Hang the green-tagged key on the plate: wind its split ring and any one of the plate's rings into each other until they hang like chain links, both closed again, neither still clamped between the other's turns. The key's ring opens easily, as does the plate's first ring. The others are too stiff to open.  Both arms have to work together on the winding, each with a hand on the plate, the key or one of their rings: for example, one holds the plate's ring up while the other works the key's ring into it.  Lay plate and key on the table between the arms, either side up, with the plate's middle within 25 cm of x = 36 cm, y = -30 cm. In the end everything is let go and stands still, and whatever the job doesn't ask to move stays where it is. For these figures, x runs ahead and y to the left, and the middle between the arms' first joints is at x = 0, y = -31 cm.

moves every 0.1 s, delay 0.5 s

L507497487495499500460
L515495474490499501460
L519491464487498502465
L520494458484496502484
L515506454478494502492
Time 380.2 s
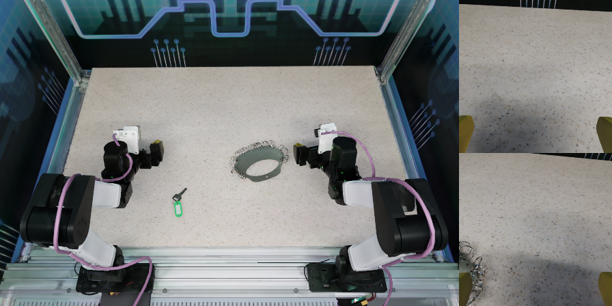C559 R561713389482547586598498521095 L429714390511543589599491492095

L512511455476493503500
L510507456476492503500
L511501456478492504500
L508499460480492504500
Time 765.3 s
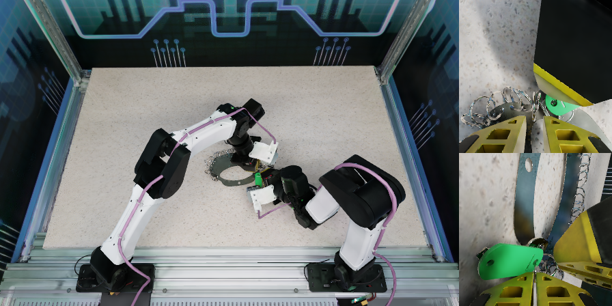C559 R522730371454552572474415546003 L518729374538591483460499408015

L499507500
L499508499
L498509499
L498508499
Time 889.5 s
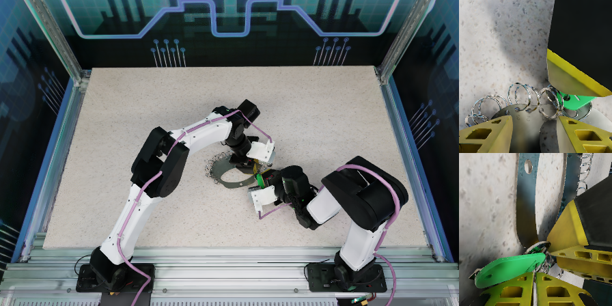C559 R522730370454553571474416547003 L518731376545588483462502408035

R500498502 L494499492497501502500
R499498501 L494500492497501502500
R499498501 L494499492497501502500
R500498501 L494499492497501502500
R500498502 L494499492497501502500
R500498502 L496500494497501502491
R500498501 L498500497497501502491
R500498501 L498500497497501502495
R500499501 L498500497497501502495
R500498501 L497499495497501501495
R500498501 L497499494497501501492
R501498501 L497500494497500501495
R501498502 L497501494497500501493
R501498501 L497502493497500501495
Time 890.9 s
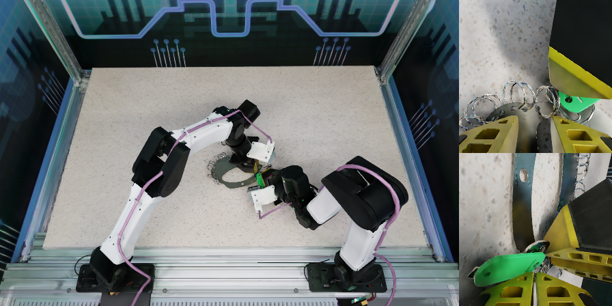C559 R522729370454553571474415546003 L518732376544588483461502408025

R501499501 L497501493497500501500
L497501494497500502500
L497501494497500502500
L497501494497500502500
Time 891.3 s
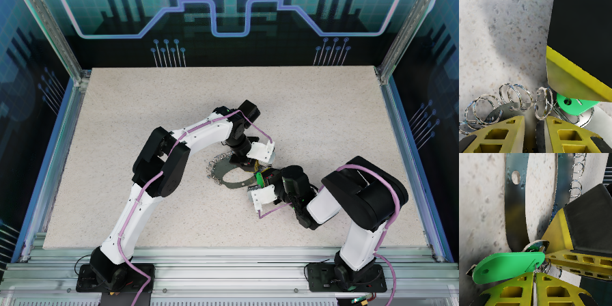C559 R522729370454552572475414545003 L518732376544588483461502408016

L497501493497500502500
L497501493497500502500
L496501494497500502500
L496501494497500502500
L497501493497500502500
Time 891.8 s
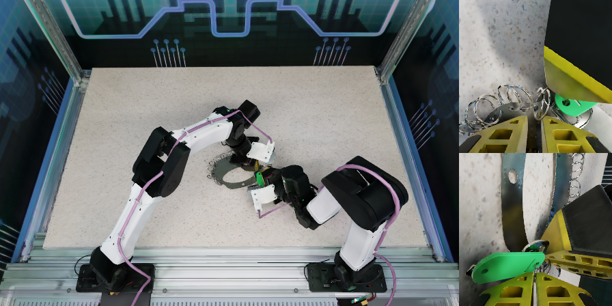C559 R522729371454551572475414545003 L518732376544588483461502408012

L497501494497500502500
L497501494497500502500
L497501493497500502500
L497501494497500502500
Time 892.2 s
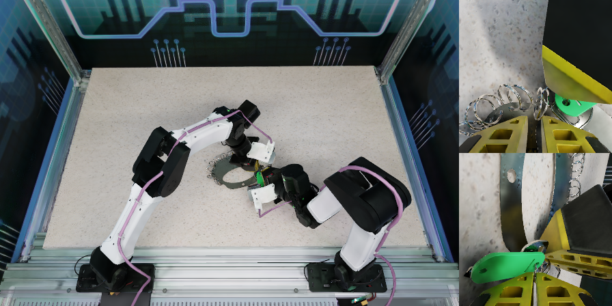C559 R522728371454552571475415546003 L518732376545588483461502408012

L497501494497500502500
L497501494497500502500
L497501494497500502500
L497501493497500502500
L497501493497500502500
R501500501 L497501493497500502500
L498502493497500502500
R501500502 L498502493497500502500
L498502493497500502500
L498502493497500502500
L498502493497500502500
L498502493497500502500
L498502493497500502500
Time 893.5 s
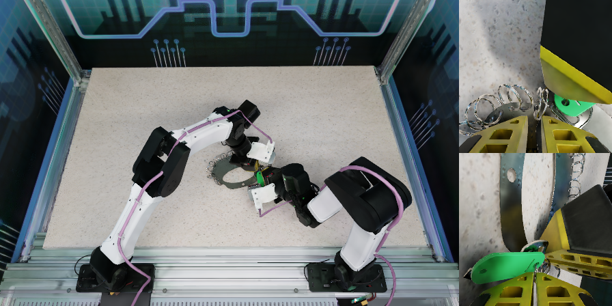C559 R522728371453553571474415546003 L518732376545588483461502408012

L498502493497500502500
L498502493497500502500
L498502493497500502500
L498502493497500502500
L498502493497500502500
L498502493497500502500
L498502493497500502500
L498502493497500502500
L498502493497500502500
L498502493497500502500
L498502493497500502500
L498502493497500502500
L498502493497500502500
R502500501 L498502493497500502500
R503500501502500501498 L498502492497500502500
R503500501503499501498 L499502492497500502500
R503500501504499502498 L499502491497500502500
R502500500503499502498 L499502491497500502500
R502500500503500502498 L499502491497500502500
R502500499503500502498 L499502490497500502500
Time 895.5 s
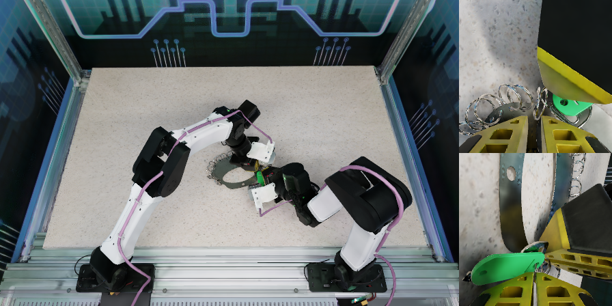C559 R523728371453553571474415546003 L518732376545588483461502408012

R502500499503500501498 L499502490497500502500
L499502490497500502500
L499502490497500502500
L499502490497500502500
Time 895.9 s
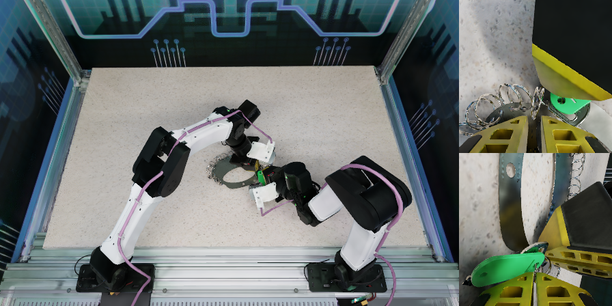C559 R523728372452552571474415545003 L518732376545588483461502408012

L499502490497500502500
L499503490497501502500
L499502490497501502500
L499502490497500502500
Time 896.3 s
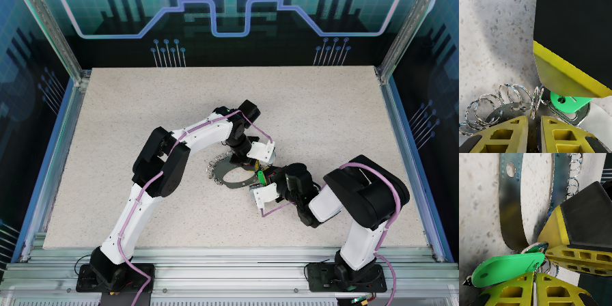C559 R523728372452550571475414544003 L518732376545588483461502408012

L499502490497500502500
L499502490497500502500
L499502490497501502500
L499502490497500502500
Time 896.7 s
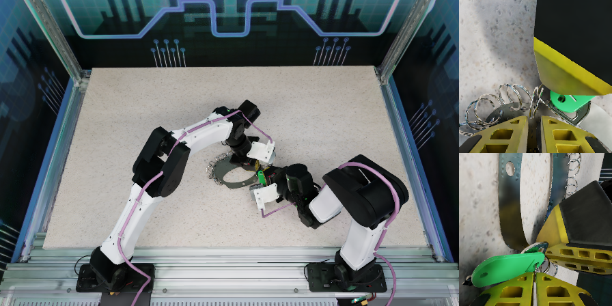C559 R523728372451550572475413543003 L518732376545588483461502408012

L499502490497500502500
R500507496497500499498 L498503491497500502500
R498507495497499499498 L496502493497500502500
R498506495497499499498 L496502493497500502500
R498506496497499499498 L496502494497500502500
R498506496497499499498 L496502493497500502500
R499506496497499499498 L496502494497500502500
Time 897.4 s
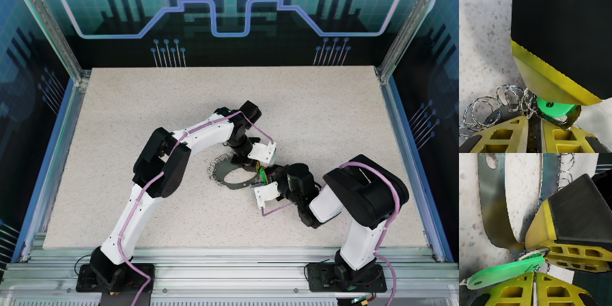C559 R524727373452547574476412541003 L519732375545588483460502408012

R499506496497499499498 L496502494497500502500
R499506496497499499498 L496502494497500502500
R499506495497499499498 L496502494497500502500
R499505495497499499498 L496502494497500502500
R499505495497499499498 L496502494497499502500
R499505495 L496502495498499502500
R500505494 L496502496
R500505494 L496502496
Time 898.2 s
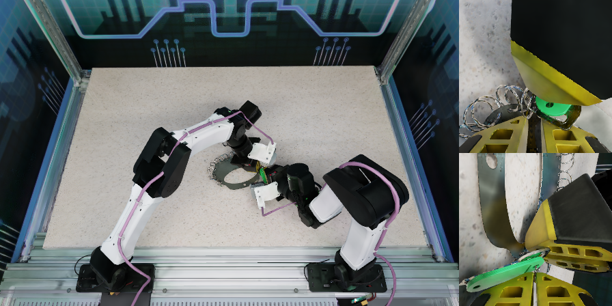C559 R524727373452547574476412541003 L519732375545588483460502408012

R500505494 L496502496
R500505494 L496502496
R500505495 L496502496
R500505495 L496502496
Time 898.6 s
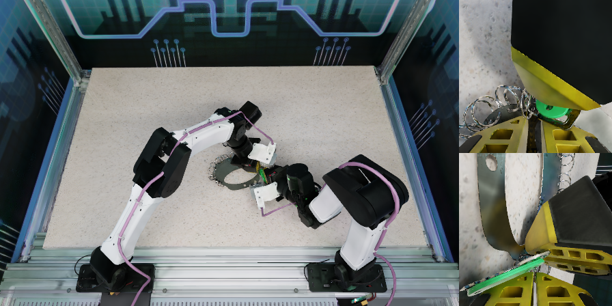C559 R524727373452548574476412541003 L519732375545587482460501408012

R500505495 L496502496
R500504495 L496502496
R501504495 L496502496
R501504496 L496502496
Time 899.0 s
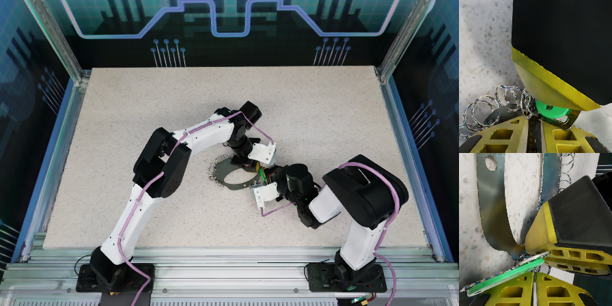C559 R524727373453548574476412542003 L519732375545587482460501408012

R501504496 L496502497
R501504497 L496502497
R501504497 L496502497
R501504497 L496502497
R501503498 L496502497
R501503498 L496502497
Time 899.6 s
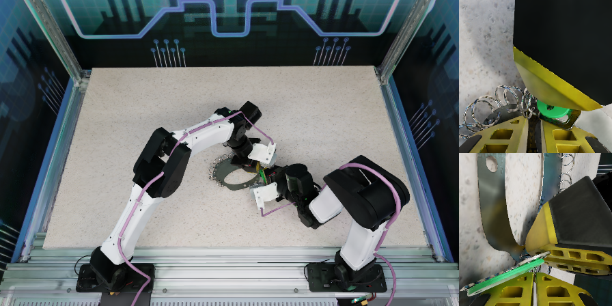C559 R524727372453548574476413542003 L519732374545587481460501408012

R500503498 L496502497
R500502499 L496502497
L496502497
L496502497
L496502497
L496501498
R500501499 L496500498
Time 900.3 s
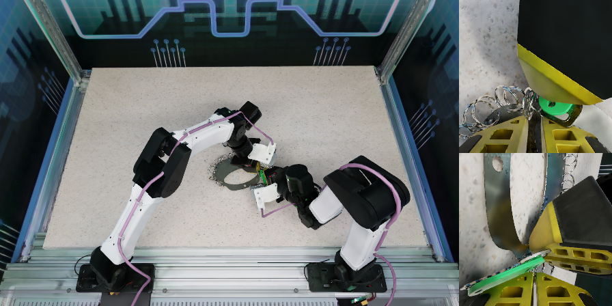C559 R524728372453549573476413543003 L519732374545587481460501408012

L496500498
R501501499 L496500498
L496500499
R501501499 L497500499
R502501499 L497500500
R502501499 L497500500
R502501499 L497500500
L497500500
L497500501
L498500501
L498500501
L498500501
L498500501
L498500502
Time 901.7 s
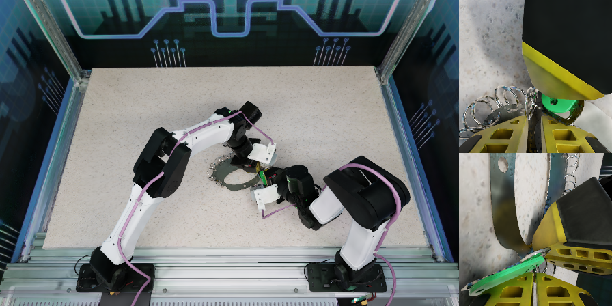C559 R524728371453550573475413543003 L519732374545587481460501408012

L498500501
L498500502
L498500501
L498500502
L498500502
L498499502501499501500
L498499502
L499498503
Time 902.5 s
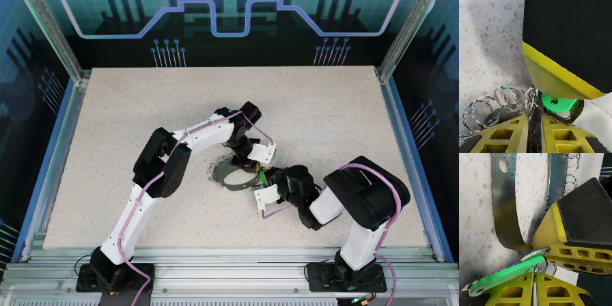C559 R524728371452550572475413543003 L519732374545587481460500408012

L499498503
L499498503
L500497503
L501498502
L501498502
L502498502
L502498502
L502498502
L502498502
L502498502
L502498502
L502498502
L502498502
L502498502
L502498502
L502497502
L502498502
L502498502
L502498502
L502498502
L502497502501500500500
L503497502
L503496502
L504496502
L504495502
L504495502
L504495503
L504495503
L505495503
L504495503
L504495503
L504495503
L504495503
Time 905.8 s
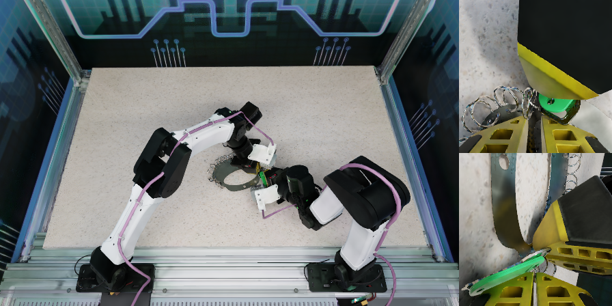C559 R524728371452550572475413543003 L519732373544587480460500409012

L504495503502500498500
L504495503502500498500
L504495503502500498500
L504495503502500498500
